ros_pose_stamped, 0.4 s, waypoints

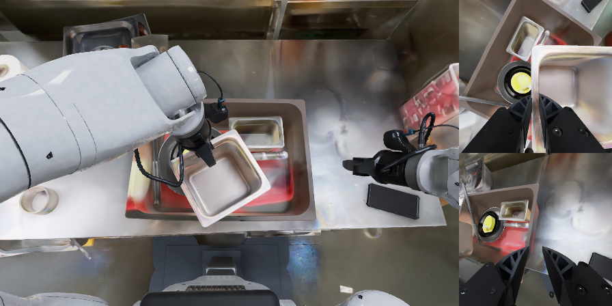R 305 -324 252, 35 36 -87, 15 -93 -33, 26. L 333 35 299, 2 -14 -99, -86 -50 6, 14. Camera 136 -13 857, 32 -2 -95, 0 -100 2
right_pose: {position: {x: 0.3051, y: -0.3237, z: 0.2525}, orientation: {x: -0.965, y: -0.044, z: -0.189, w: 0.178}}
right_gripper: {position: 0.0257}
left_pose: {position: {x: 0.3333, y: 0.0347, z: 0.2990}, orientation: {x: 0.866, y: -0.495, z: 0.044, w: 0.057}}
left_gripper: {position: 0.0136}

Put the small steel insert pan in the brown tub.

right_pose: {position: {x: 0.3052, y: -0.3237, z: 0.2525}, orientation: {x: -0.965, y: -0.045, z: -0.189, w: 0.177}}
right_gripper: {position: 0.0260}
left_pose: {position: {x: 0.3618, y: -0.1019, z: 0.2843}, orientation: {x: 0.740, y: -0.667, z: 0.038, w: 0.081}}
left_gripper: {position: 0.0000}
